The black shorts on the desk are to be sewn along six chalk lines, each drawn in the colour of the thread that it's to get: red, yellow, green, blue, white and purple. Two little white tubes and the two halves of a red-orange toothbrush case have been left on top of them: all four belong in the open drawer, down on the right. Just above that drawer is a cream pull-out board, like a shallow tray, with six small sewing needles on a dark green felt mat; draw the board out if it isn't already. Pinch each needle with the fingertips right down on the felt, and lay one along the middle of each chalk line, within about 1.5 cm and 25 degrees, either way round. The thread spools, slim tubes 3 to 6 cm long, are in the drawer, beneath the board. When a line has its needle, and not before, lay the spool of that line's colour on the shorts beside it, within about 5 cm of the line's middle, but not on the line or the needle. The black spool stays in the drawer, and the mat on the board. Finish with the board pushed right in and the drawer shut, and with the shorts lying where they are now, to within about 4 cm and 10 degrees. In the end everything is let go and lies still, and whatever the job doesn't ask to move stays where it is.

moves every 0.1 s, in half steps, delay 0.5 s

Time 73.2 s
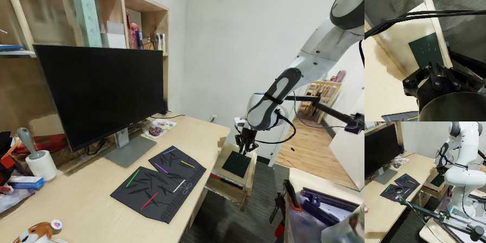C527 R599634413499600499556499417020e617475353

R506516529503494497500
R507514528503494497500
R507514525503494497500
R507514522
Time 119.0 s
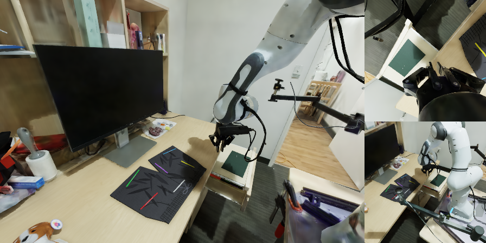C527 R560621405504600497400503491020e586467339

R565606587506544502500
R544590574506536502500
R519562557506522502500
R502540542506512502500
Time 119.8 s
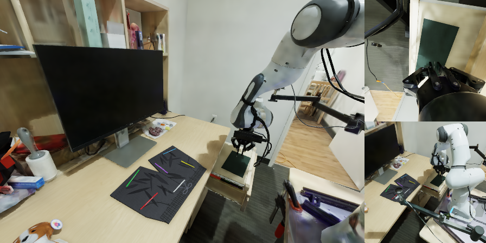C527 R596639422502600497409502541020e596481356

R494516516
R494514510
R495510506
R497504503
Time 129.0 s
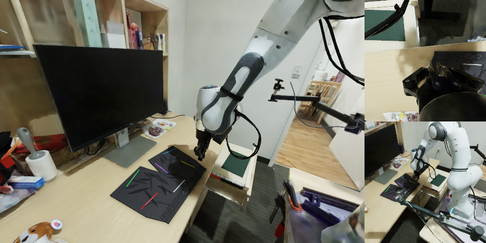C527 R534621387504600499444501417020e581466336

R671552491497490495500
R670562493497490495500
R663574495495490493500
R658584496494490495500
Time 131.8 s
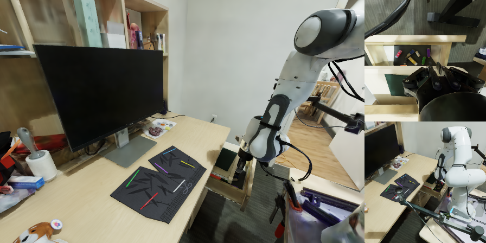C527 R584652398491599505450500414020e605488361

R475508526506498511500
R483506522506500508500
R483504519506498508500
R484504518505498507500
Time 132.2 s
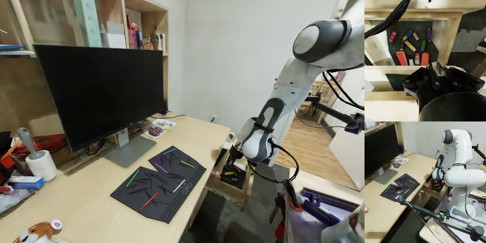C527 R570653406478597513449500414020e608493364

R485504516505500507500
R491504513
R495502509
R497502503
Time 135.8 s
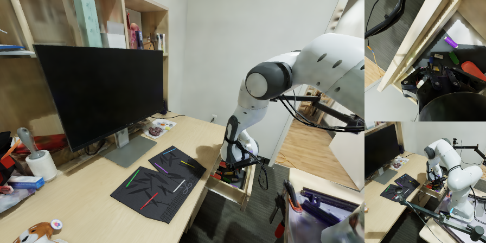C527 R597674417523597504404524484030e574514360

R510504501
R506504500
hold
hold
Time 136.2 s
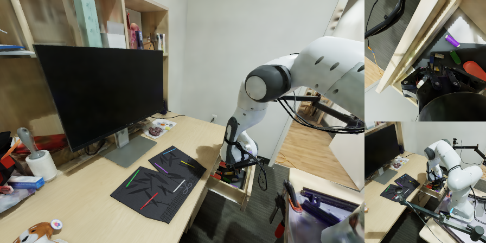C527 R598675418523597504404524485030e574515360

hold
hold
R503516500
R507532501
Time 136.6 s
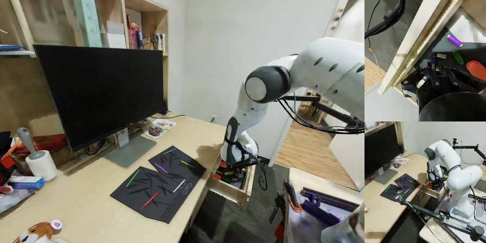C527 R599676418524597503404524487030e574516361

R507538501
R507538501
R503530503
R499522504
R496516504
R493514505
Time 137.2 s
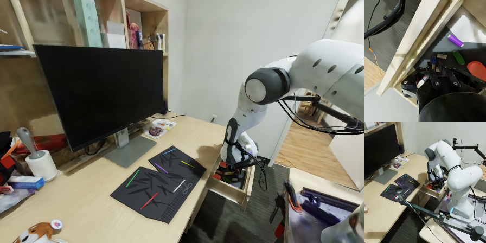C527 R600677418524597503404525486030e574518361

R495510503
R493508502
R494508500501502501469
R494510500500502503469
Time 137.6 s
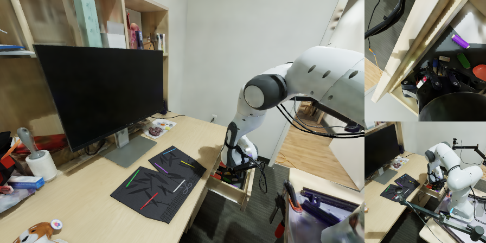C527 R601682418525597503404525486030e575522361

R496510499500500503473
R496508499500500503483
R494508498500500503485
R494508498500500503486
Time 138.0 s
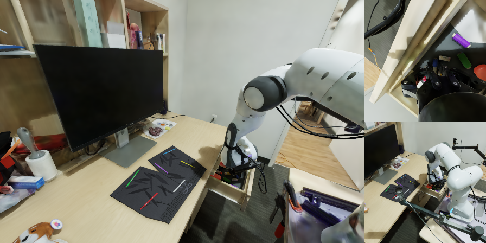C527 R601682418525597503404525486028e575523361

R493482493500500503486
R490458491
R478408480499500507490
R467360471498500511490
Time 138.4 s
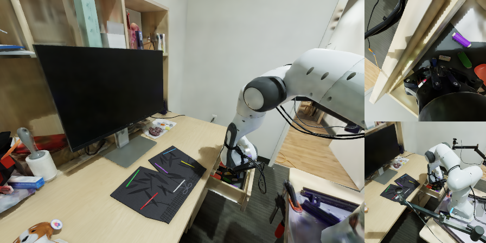C527 R601682419525597503404525487014e575520361

R449322455496500520490
R437302441495498527490
R441320434493488526490
R452342431491480522490
R459352429491456513490
R456356429489436509490
R439346427488416505490
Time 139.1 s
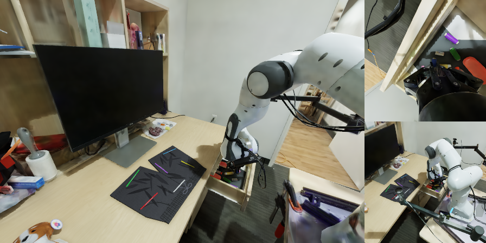C527 R596669419520598504403521489014e576510360

R421332427486404504490
R402340432486404504490
R390352437488408505490
R381384445490404505490
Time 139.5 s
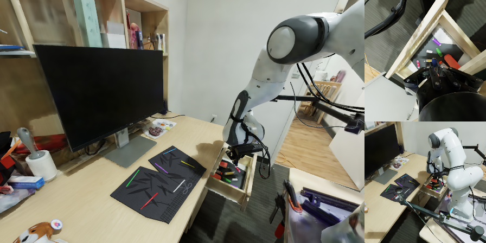C527 R587647414510599503404510474014e582486354

R377412455492398503490
R362442466495392503490
R347462479496390502490
R332476493496392502490
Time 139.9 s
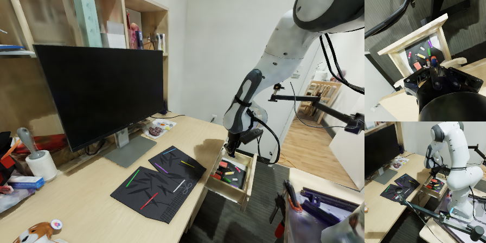C527 R575629409507600501421506439014e585472345

R323486503499396501490
R319496511499398501490
R317504514500400500490
R331510516500408500490
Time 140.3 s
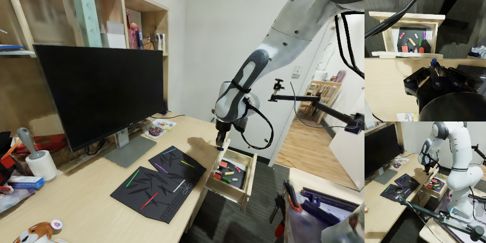C527 R550616403503600499465500406014e586465337

R344512516500414500490
R382514515500424500490
R413516516501430501490
R433532515503450500490
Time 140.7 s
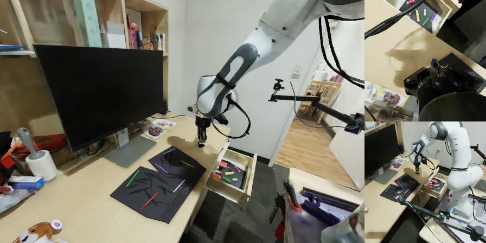C527 R526613403501600499509499400014e582468338

R438546512501468499490
R454558507503482497490
R466562505503486497490
R479556503503490497490
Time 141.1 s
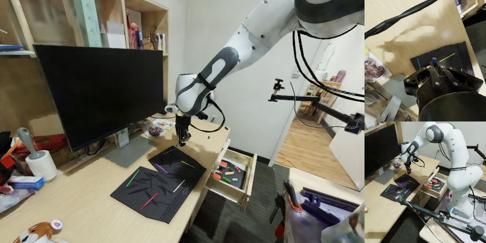C527 R504613403500600499547499412014e575476343

R489548506503492497490
R492538509504492498490
R495532509507492498490
R495522509507492498490
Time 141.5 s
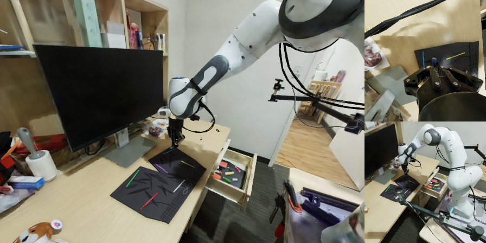C527 R496620404499600498559499419014e571484346

R495514506507492498490
R495506506507492498490
R495502506507492498490
R496502504507492498490
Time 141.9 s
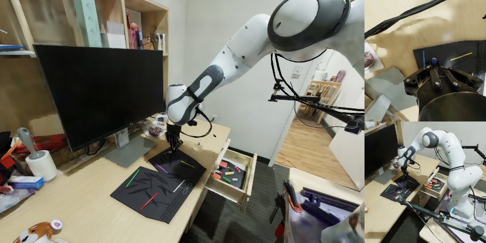C527 R495626404500600497559498420014e570489348

R496502504507492498490
R497502503506494500490
R499502501504496501490
hold
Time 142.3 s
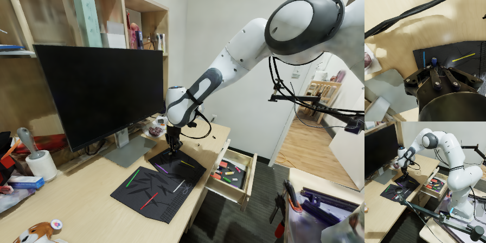C527 R495628404500600497560497420014e569491349

hold
R504500498
R503500497
R504500496
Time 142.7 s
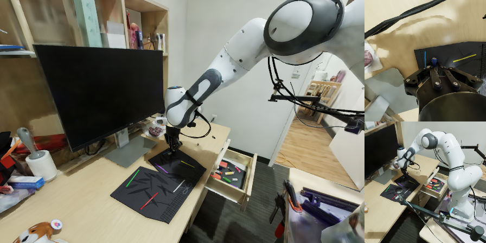C527 R494628405500600499562499421014e568491348

R504500496
R503498497
R503498497
R501496499
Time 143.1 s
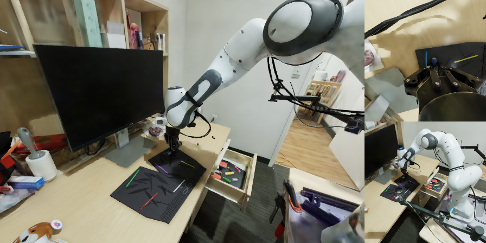C527 R494628406500600500562500422014e568491348

R501496499
R503496500500500500516
R501496499500500500516
R504470498500500500516
R508444497500500500507
R525432493499502499500
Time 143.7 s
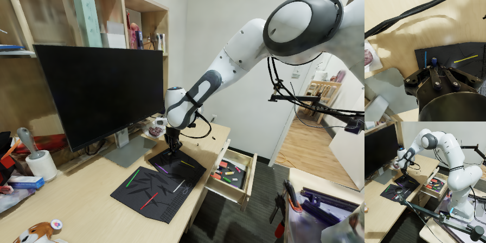C527 R494628405500600500562500422014e568491348

R543428485499504499500
R576446474496518499500
R601464464494530498500
R636478455494542500500
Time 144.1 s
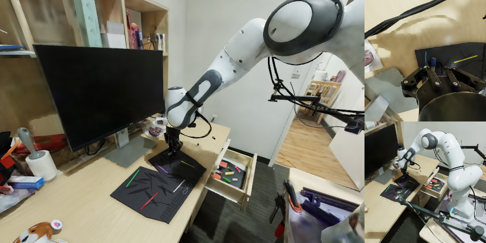C527 R494627406500600500562500422030e568490348

R661486451495550503500
R683486448496556502500
R694484447496558502500
R694486447497560500500
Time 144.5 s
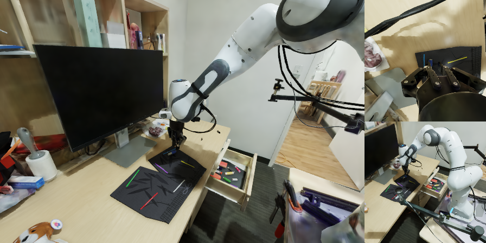C527 R502619406500600501559501419029e574481346

R691488450499564501500
R683510459499568501500
R677530473497572503500
R660564492497572503500
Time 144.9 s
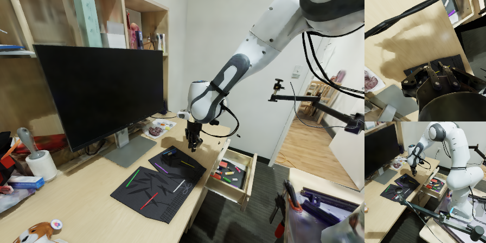C527 R523619402500600499541499409029e582473343

R642594511498572506500
R612628530498572506500
R589658542496572507500
R566686540496558510500
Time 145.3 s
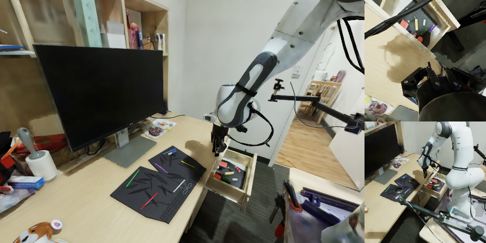C527 R553621396499600498513498401029e592465341

R550702540495546514500
R537704528495530517500
R525698517494520522500
R511662515496512520500
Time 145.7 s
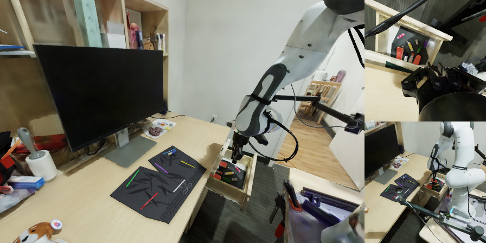C527 R579634396496600498474497403029e601472349

R502628515498506517500
R491582522501504511500
R484548524500502508500
R480526522
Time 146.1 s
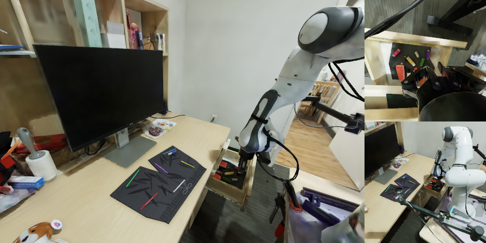C527 R588656396491600496459493409029e608489361

R481516521
R487512515
R492514512
R493514507
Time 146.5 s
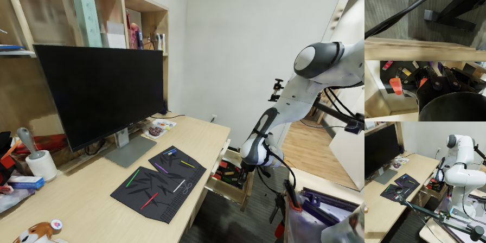C527 R592673395484599495456488411029e618506368

R497512503
R497508500
hold
hold
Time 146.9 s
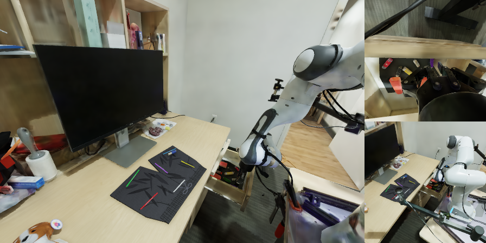C527 R590674397483598496456489411029e619508368

hold
hold
hold
R501496499
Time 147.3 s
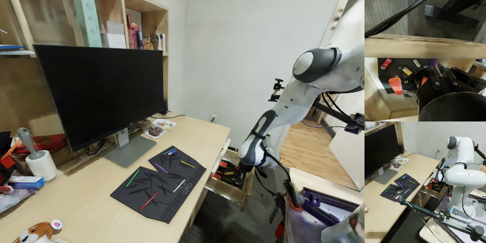C527 R589676398482598496456488411029e619510369

R501496499
R501496499
R501496499
R501496499
R497514497500494497500
R491530498500488497500
R490536499500486497500
R492542503501488499500
R497540503501492499500
R503536505
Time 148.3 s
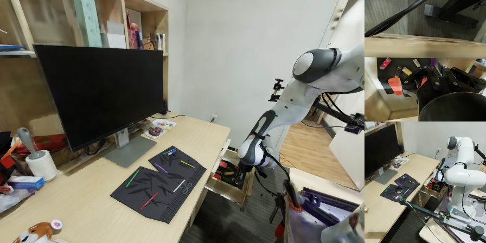C527 R589676398482598495457487411029e619511369

R506532505
R506528505
R506524505501498496470
R507522504501498496470
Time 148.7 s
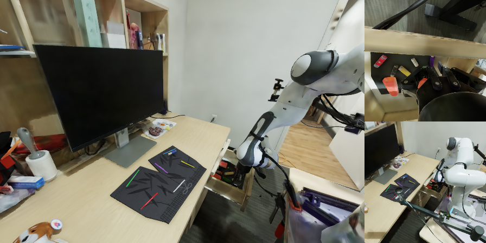C527 R587679397481598494462487409029e619513369

R507520504501498496474
R507518504501498496483
R509492505501498496487
R513468506501500496487
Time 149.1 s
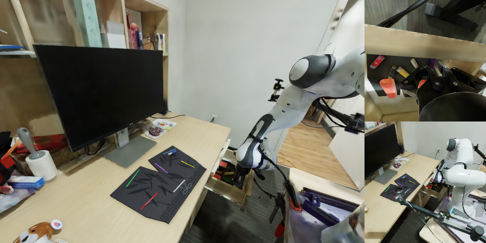C527 R587681397481598493462487408027e619515369

R515418513502500494487
R515370519504500490490
R501326511505500483490
R483298501504500477490
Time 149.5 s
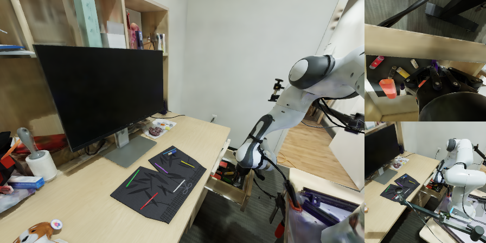C527 R587681397481598493463487408012e619514369

R457292470503506476490
R437296444502512480490
R421310417502516486490
R418324403501518490490
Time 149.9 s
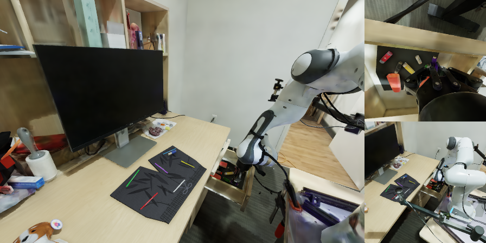C527 R588671402483598496464490407012e615505367

R408344402501520493490
R398358410501520493490
R375380427503524497490
R358398440506526500490
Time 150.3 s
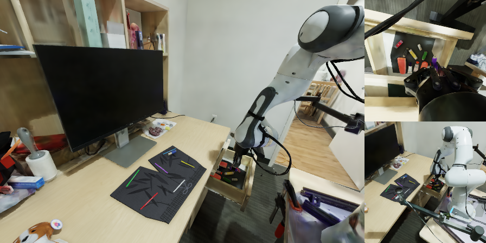C527 R580647402491600498464495407012e605484358

R342426458506528502490
R334448470507528504490
R328470486506528505490
R322484502506528505490
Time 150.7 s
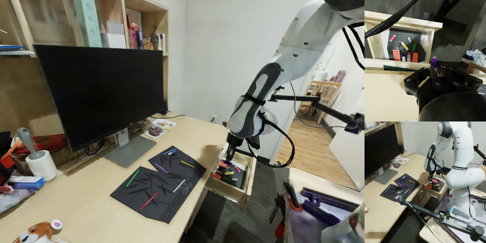C527 R563627390494600498459496409012e594466342

R316494511504526504490
R312504515504526504490
R318512518504526504490
R324518517506526505490
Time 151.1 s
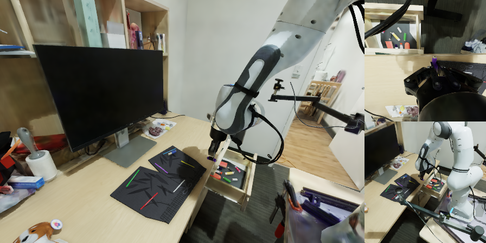C527 R535615382493600503450499414012e583460329

R355540518506520502490
R382560518504516501490
R426570520503512500490
R456574520501508499490
